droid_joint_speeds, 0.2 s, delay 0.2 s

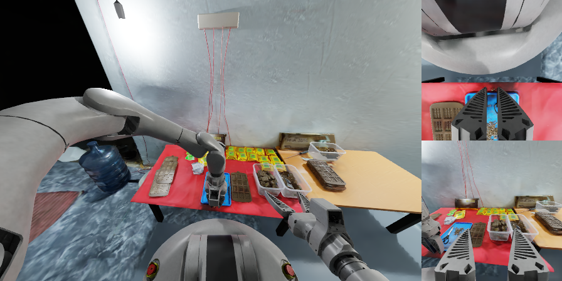R joints -128 4 8 -163 6 -18 6, 333 -258 203, 92 0 -38, -1 -100 -2, 119. L joints -47 20 125 -101 9 -15 -56, 386 9 32, -1 0 -100, 11 99 0, 27. Base. Camera 39 25 657, 84 1 -55, 1 -100 -1

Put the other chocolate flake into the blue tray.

[0.00, 0.00, 0.00, 0.00, 0.00, 0.00, 0.00, 0.01, 0.00, 0.03, 0.02, -0.04, 0.02, 0.02, 0.01, 0.75, 0.000, 0.000, 0.00]
